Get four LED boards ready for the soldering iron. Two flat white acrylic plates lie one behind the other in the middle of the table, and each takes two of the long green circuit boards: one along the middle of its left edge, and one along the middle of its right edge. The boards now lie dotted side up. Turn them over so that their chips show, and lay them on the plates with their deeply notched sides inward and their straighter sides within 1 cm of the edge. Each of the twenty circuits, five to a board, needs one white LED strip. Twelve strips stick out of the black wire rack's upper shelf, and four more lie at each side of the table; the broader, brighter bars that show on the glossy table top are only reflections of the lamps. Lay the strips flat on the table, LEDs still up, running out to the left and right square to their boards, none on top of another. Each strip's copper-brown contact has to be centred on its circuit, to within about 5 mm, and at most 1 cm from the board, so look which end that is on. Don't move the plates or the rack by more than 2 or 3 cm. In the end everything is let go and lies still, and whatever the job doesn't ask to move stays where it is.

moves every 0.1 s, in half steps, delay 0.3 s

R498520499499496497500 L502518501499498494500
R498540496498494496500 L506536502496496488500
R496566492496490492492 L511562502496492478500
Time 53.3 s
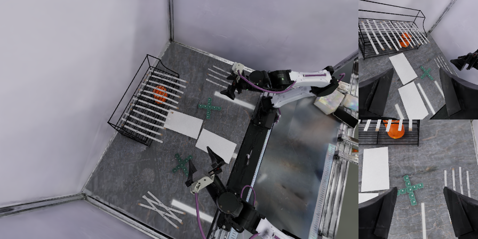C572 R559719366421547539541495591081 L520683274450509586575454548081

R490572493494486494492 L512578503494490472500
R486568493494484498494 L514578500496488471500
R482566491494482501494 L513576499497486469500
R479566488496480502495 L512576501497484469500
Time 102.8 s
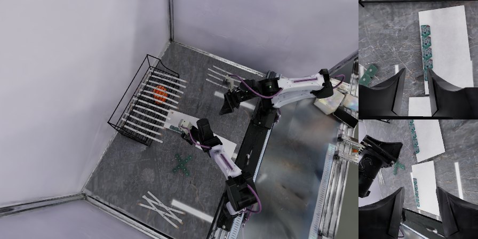C572 R558743340421560488543569559055 L510766310432565535546500589036

L503496437506548502500
L503496437509548501500
L507500440507550500500
L510506439507550500505
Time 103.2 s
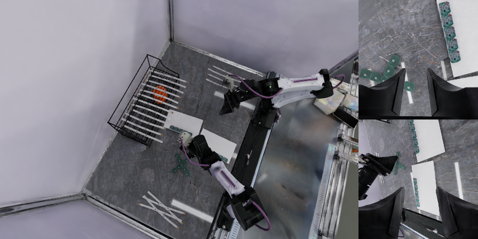C572 R558743340421560488543569559055 L510768294440568543560502580036

L512510446504548501505
L516512455504546501500
L518514466504542501500
L520514485504534498500
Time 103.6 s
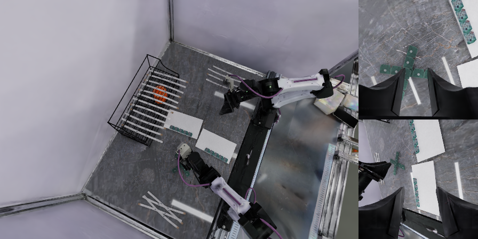C572 R558743340421560488543569559055 L508767280448567553572501570039

L522522488502530497514
L523526491503526495514
L522532486502522494510
L519528486503518495500
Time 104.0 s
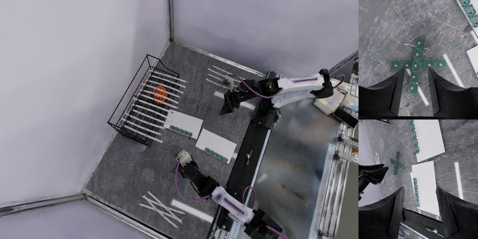C572 R558743340421560488543569559055 L507767273454565560580502559043

L514522493503518495500
L515520496505516496500
L513520494504516498500
L516524494505514496500
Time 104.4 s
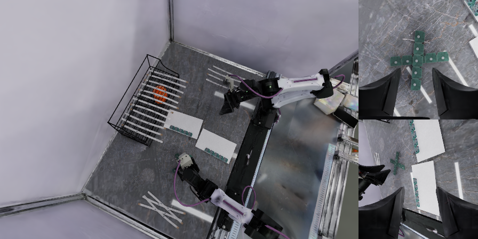C572 R558743340421560488543569559055 L508770270459566562584502554054

L514518497505512496500
L512512503505510496500
L511508509506510499500
L511508509506508499500
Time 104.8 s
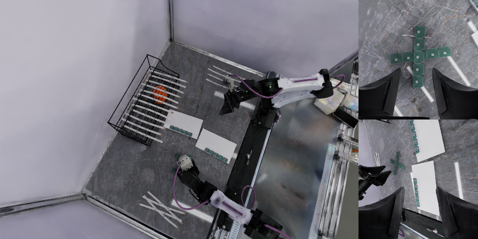C572 R558743340421560488543569559055 L509771268461567563586501551054

L511508509505508496500
L511508509505508496500
L509508508505506496500
L507508504
